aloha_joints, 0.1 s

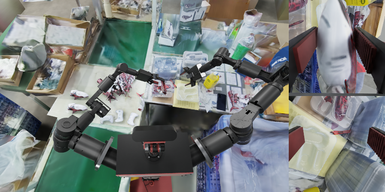R joints -17 15 26 -105 97 63 -61, 515 -273 260, 27 32 -91, 86 35 38, 84. L joints 25 94 -75 -46 -76 63 -32, 544 -108 198, -4 -87 -50, 1 -50 87, 48. Camera -179 30 1318, 47 0 -88, -3 -100 -2
[0.432, 1.639, -1.304, -0.801, -1.320, 1.103, -0.559, 0.57, -0.293, 0.265, 0.452, -1.834, 1.687, 1.093, -1.061, 0.98]

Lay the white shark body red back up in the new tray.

[0.432, 1.639, -1.304, -0.801, -1.320, 1.103, -0.559, 0.49, -0.306, 0.270, 0.459, -1.829, 1.699, 1.083, -1.095, 1.00]
